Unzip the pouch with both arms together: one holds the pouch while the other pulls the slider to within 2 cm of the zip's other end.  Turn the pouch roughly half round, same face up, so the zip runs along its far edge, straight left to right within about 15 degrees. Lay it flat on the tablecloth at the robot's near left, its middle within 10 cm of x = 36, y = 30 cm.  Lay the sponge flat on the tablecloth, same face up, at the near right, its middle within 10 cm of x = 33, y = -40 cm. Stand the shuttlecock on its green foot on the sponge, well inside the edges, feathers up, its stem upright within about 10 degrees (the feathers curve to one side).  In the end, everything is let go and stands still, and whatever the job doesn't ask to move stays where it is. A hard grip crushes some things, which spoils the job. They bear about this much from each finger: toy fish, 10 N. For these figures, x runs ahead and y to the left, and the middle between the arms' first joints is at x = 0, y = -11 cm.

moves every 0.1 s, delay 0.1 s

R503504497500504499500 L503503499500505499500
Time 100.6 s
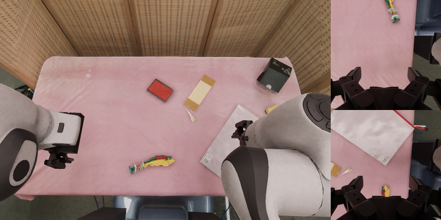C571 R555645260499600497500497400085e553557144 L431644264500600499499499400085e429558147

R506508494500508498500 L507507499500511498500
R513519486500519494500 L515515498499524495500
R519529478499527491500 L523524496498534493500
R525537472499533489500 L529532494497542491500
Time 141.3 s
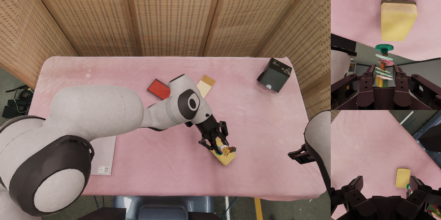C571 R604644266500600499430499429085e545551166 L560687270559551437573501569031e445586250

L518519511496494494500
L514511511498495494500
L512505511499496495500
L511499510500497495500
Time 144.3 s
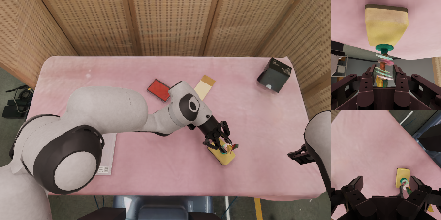C571 R604645266500600499429499429085e545551166 L566694272566545440567501574031e446595255

L498514500
L498512501
L498509501
L498508502
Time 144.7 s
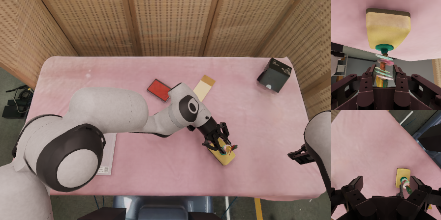C571 R604645266500600499429499429085e545551166 L566696272566544440567501574031e446597255

L498507502
L498507502
L499506501
L500505501
L501504500
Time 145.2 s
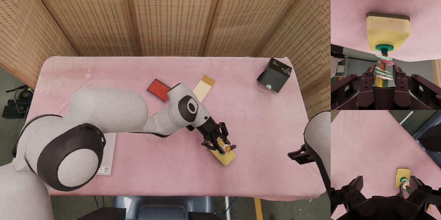C571 R604645266500600499429499429085e545551166 L565698272566545440567500574031e446597255

L501502500
L502501500
hold
hold
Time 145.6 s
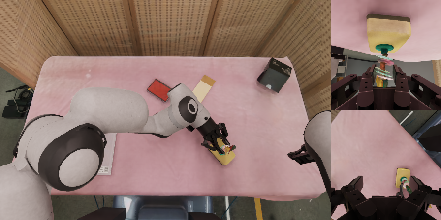C571 R604645266500600499429499429085e545551166 L565698272566545440568500574031e446597256

L501500502
L500500502
hold
hold
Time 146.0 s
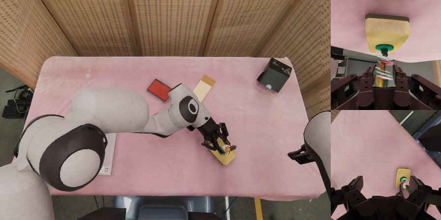C571 R604645266500600499429499429085e545551166 L565698272566546440568500574031e447597255

hold
hold
hold
L500499499500500500540
L500499499500500500540
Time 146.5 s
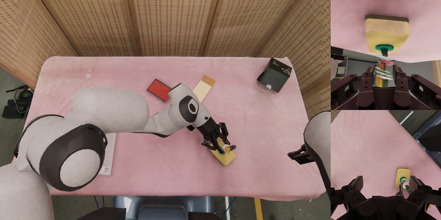C571 R604645266500600499429499429085e545551166 L565698272566546440568500574033e447597255

L500499499500500500540
L500499500500500500540
L500499500500500500531
L500499500500500500521
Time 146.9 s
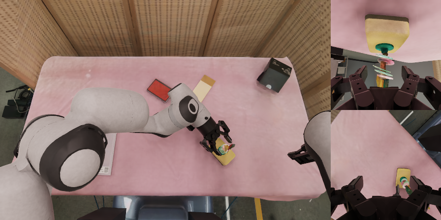C571 R604645266500600499429499429085e545551166 L565698272566546440568500574068e447597255

L500499500500500500512
hold
hold
hold
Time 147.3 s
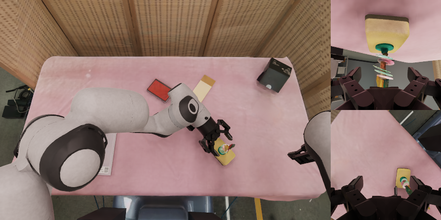C571 R604645266500600499429499429085e545551166 L565698272566546440568500574085e446597255

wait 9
L495497504
L491495508
R497500500 L481489516
R494500500 L472484523
R475499499501499501500 L463481528499501500500
R456499499502497501500 L459480530499502501500
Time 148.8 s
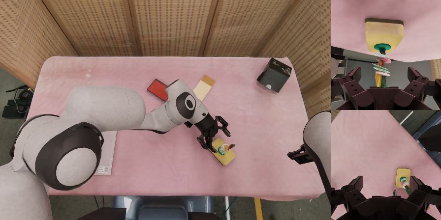C571 R603645266500600499429500429085e544551165 L562696277566546441567499574085e444596256

R430498498503495503500 L452485527502510504500
R411497498504494504500 L448489523506516506500
R402496495504494505500 L443495519510525509500
R399495492504494505500 L440498517513531511500
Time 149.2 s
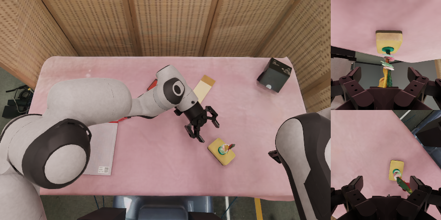C571 R582645267500600502433501425085e541554157 L545692286556551435577499564085e440594255

R400495490503494506500 L439500516516535510500
R401496489503494506500 L440501516518538509500
R403502490503494507500 L440502515519539506500e521488489
R405509490503493508500 L439501515519540505500
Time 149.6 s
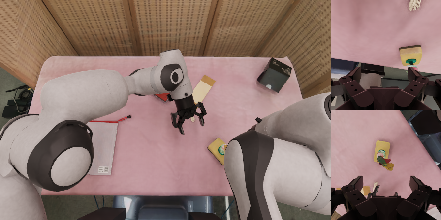C571 R553644266496600506438502421085e539558146 L526693291524568431594500533085e442592254

R409522492503493509500 L437501515519540502500
R413533495504494509500 L436499515519540501500
R416542496504494509500 L433498514519540498500
R416546497504494510500 L430499511518541497500
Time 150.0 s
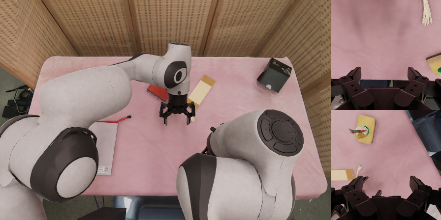C571 R527652264490599510444503417085e541560142 L509694298496582443600500494085e444587250

R414548498503494510500 L430500509518541494460
R413549498502494511500 L428500507518541493460
R411550499501493511500 L427501505517540491460
R410551499500493511500 L426500503517540489460
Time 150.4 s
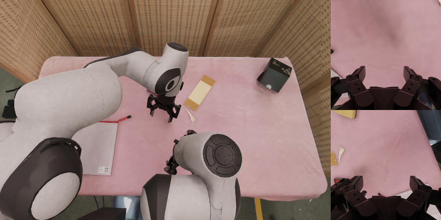C571 R504665263482597516449505414085e543556150 L492695305483592465590500456060e440577243

R409552499500494511500 L426500501515541488464e475452449
R406553499499494511500 L426500499514541487473e475456449
R403553500498494512500 L427500498513541486484
R401554501497494513500 L428500499512540485494
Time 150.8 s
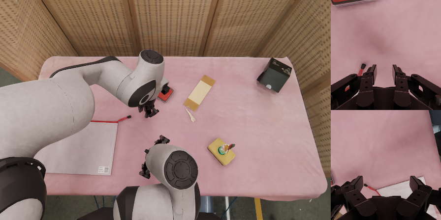C571 R482678261475595521455507411085e542552171 L473696310487598487565499424023e432567234

R400555501497495513500 L436507497510535486500
R401558502497495513500 L446513495508530488500
R401561502497495512500 L468520491504521491500
R404563503497495511500 L486524489501513494500
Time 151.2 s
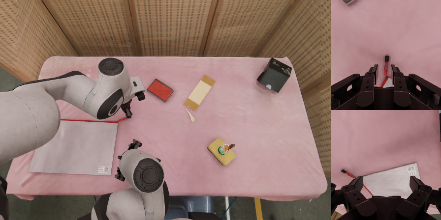C571 R456689259463591521462505408085e534556199 L454699313496600500539501408024e425563228

R415560506497496509500 L499519489500507496500
R426556508498497508500 L503514492500505497500
R448543510498499505500 L501510494500503498500
R466531511499500503500 L500507495500503499500
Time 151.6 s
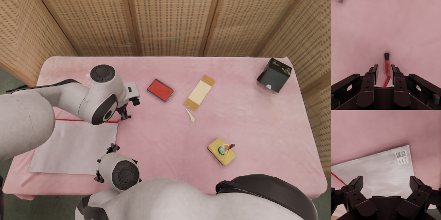C571 R435702258455587518465501406085e524566218 L454702312499600500535500406024e423564229

R481521511 L499505495
R488513510 L499505494
R492510508 L498505494
R494510507 L498505495
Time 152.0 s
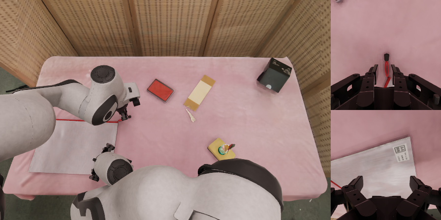C571 R431705259454587518464500407085e520571223 L454703311499600500534500406024e423564229

R494510506 L498504496
R495511506 L497502498
R495510505 L498501500
R496508503
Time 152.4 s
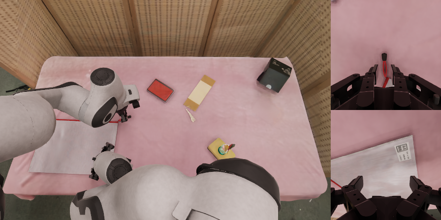C571 R431706260454587518465501406085e519572223 L454704310500600500533500405024e423564229

R497505502
R498502501
R500499500
R501498499
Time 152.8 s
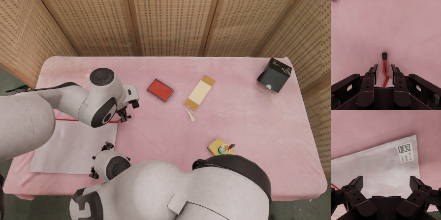C571 R430708261454587517465500406085e518574225 L454704310500600500533500405024e423564229

R501497499
R501497499
R501497499
R501497499
R502497499
R502497499
R502497499
R502498499 L502502501
R502498498 L503504501
R502499498 L507511503
R502500498 L510518504
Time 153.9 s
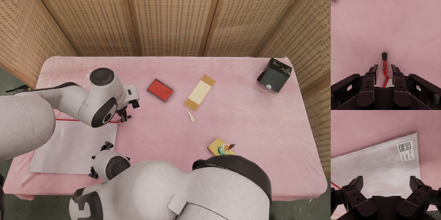C571 R429707261454587518465501406085e518574224 L454704310500600500533500405024e423565230

R502501498 L510524505
R501502498 L508527506
R498507500 L505527506
R494513503 L502526507
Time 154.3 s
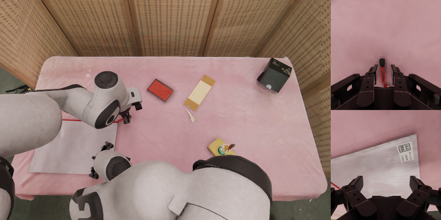C571 R430708261454587518465501406085e518574224 L457710310501600499532499405024e423567234

R492518504 L501521507
R490524505 L500516507
R490527507 L500510506
R490527508 L500506506
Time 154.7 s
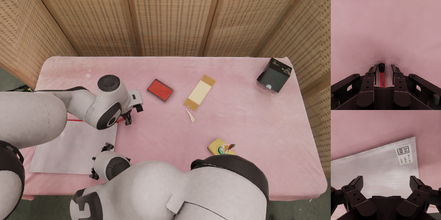C571 R430710260455588516466500406085e517575225 L457716310501600499532499405024e423570237

R491526509 L500503506501499501476
R491525509 L500502505501499501476
R491522509 L500502505501499502480
R491518509 L500503504501499502490
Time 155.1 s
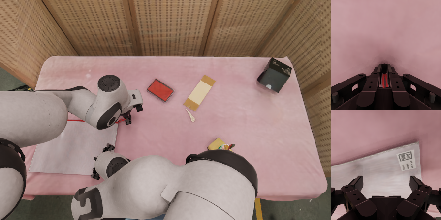C571 R429715260455588516465499406085e515579228 L457716311501600499532499405008e423571238

R492514509 L501503503501499501492
R492511509 L501502502500499501492
R492510508 L500502502500500500492
R493509508 L500503501
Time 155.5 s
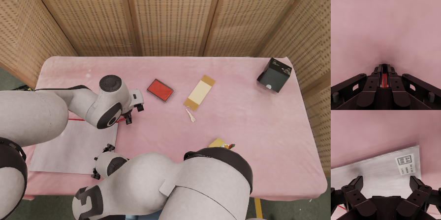C571 R429716260455588516465499406085e515581229 L457716311500600500533500406008e423571238

R493509508 L500502500
R494509507 L499502499
R496508505 L499502499
R498508503 L500502498
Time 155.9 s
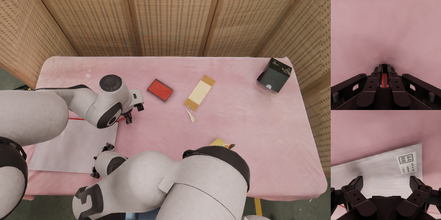C571 R428717261454587517465500406085e514582230 L457716312500600501532501405008e423571238

R499508502 L500502498
R499507502 L500502498
R499507502 L500502498
R499507502 L500502498
R499507502 L500502498
R499507502 L500502498
R499507502 L500502498
R499507502 L500502498
R499507502 L500502498
R500507501 L500502498
R500507501 L499501498
R500507501 L497500498
R500507501 L492498498
R500507501 L487496499
R500507501 L475496499
R500507501 L465495500
R501507500 L453495500
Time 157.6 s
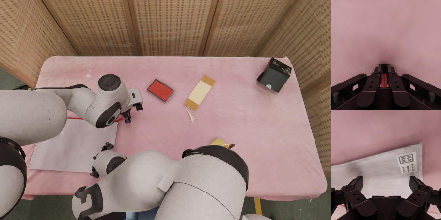C571 R427717262453587518465501406085e514582230 L454716313500600501533501406008e421571238

R501507499 L445495499
R502507498 L442496498
R503507497 L441496497
R503507496 L442496497
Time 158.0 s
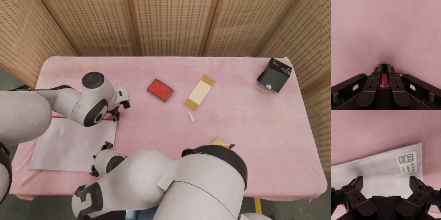C571 R426717263453586518465501406085e514583231 L439716314500600501533501406008e415571237

R503507496 L442496497
R503507495 L443496498
R503507495 L443496498
R503507495 L444496499e486497491
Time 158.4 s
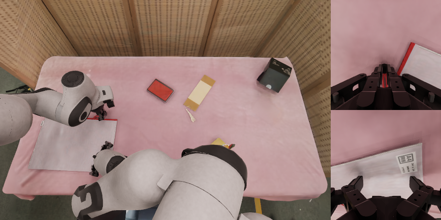C571 R426717263453586519465501406085e514583231 L424716315499600501534501406008e410571235

R504507495 L445496499e486499492
R504507495 L446496500
R504507495 L446496501
R504507495 L446496501
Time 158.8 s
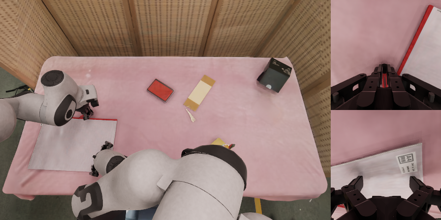C571 R426717263453586519465501406085e514583231 L406716315499600501534501406008e405572234

R504507495 L445496502
R504507495 L446496503
R504507495 L446497503
R504507495 L448497504
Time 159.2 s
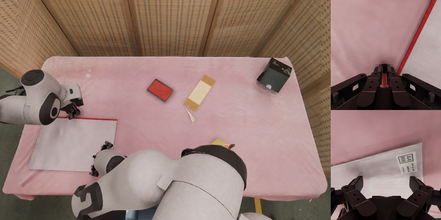C571 R426717263453586519465501406085e514583231 L390716316499600501534501406008e399574232

R504507495 L449497504
R504507495 L456497504
R504507495 L462497504
R504507495 L470497504
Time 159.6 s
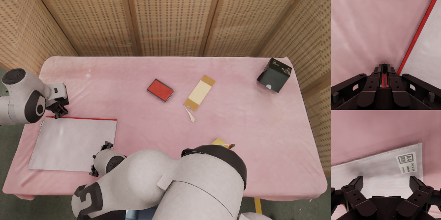C571 R426717263453586519465501406085e514583231 L376716316498600501534501406008e394576232

R504507495 L476497504
R504507495 L484497504
R504507495 L490497504
R505507494 L492497504
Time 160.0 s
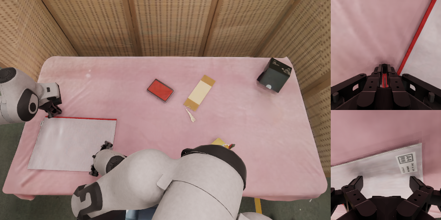C571 R426717263453586519465501406085e513583231 L371716317499600500534500406008e392577231

R506507494 L492497503
R506507494 L493497503
R506507494 L493497503
R506507494 L493497503
R506507494 L493497503
R506507494 L493497503
R506507494 L493497503
R506507494 L493497503
R506507494 L493497503
R506507494 L493497503
R506507494 L493497503
R506507494 L493497503
R506507494 L493497503500501498514
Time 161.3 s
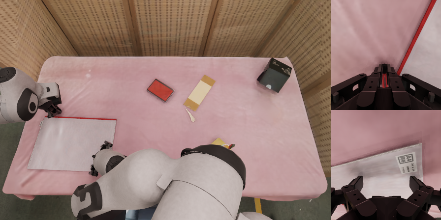C571 R426717264453586519465501406085e513583231 L371716317499600500534500406008e392577232

R507507494 L493497503500501498510
R507507494 L493496503500501498509
R507507494 L495496500
R507507494 L495496500
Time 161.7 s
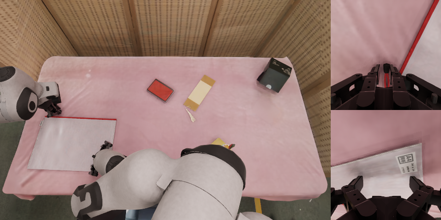C571 R426717264453586519465501406085e513583231 L370716318499600500535500406018e392578232

R507507494 L495496500
R507507494 L495496500
R507507494 L495496500
R507507494 L495496500
R507507494 L495496500
R507507494 L495496500
R507507494 L495496500
R507507494 L495492500
R507507494 L495487500
R507502494 L495472500500502499540
R507496494 L495458500500502499540
R515486495 L498435500501502499540
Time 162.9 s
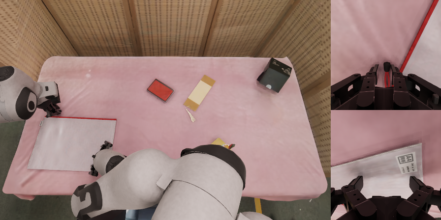C571 R426717264453586519465501406085e514583231 L369715318499600499535500406027e392577231

R524476496 L501417499501502499540
R543467499 L503406497500502499540
R561460501 L504403494500502499534
R573455502 L505421492500503499525
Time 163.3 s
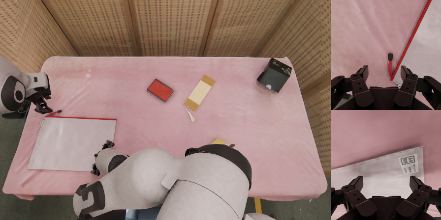C571 R431714265453586519464501407085e520580231 L367695320499600500535500406069e396570225

R581454502 L506440491500503499515
R575460498498498498500 L507464490499503499506
R567467493498498497500 L507479491499502498500
R549477488499498496500 L508487492500502498500
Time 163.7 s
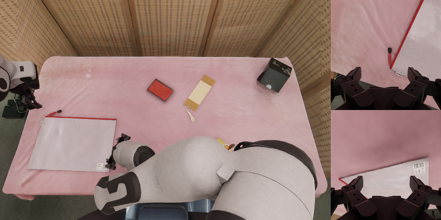C571 R449703270451585519463499407085e536572232 L367683319498600500535501406085e401564220

R533485485499498496500 L508488493500502498500
R520491484499497496500 L507488493500502498500
R513493484499498496500 L507488493500502498500
R512494487499498496500 L506488493
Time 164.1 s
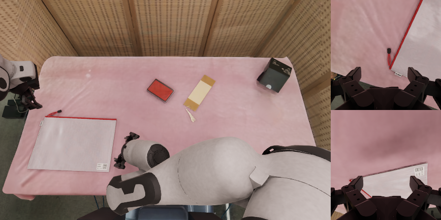C571 R454701270451585518464500407085e543569230 L368683319500600500534500406085e401564219

R512494489499499496500 L504489493
R512494490499499496500 L503492494
R512493493500499497500 L502496495
R510492497 L501500497
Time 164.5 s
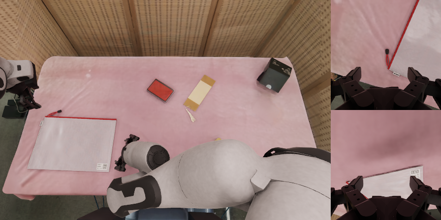C571 R456701267452586516466499406085e544567228 L369679318500600500533500406085e402562218

R507493501 L500502499
R503495502 L499503501
R499497502 L499502502
R497499501 L499501503
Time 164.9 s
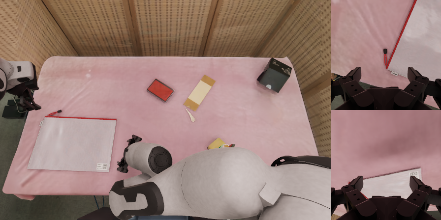C571 R458699267454587517466501406085e544565226 L369680317500600500533500406085e403562217

R497501501 L499501503
R497501501 L499501503
R497502501 L499501503
R498502501 L499501503
R498502501 L499501503
R498502501 L499501503
R498502501 L499501503
R498502501 L499501503
R498502501 L499501503
R498501502 L499501503
R498500502 L499501503
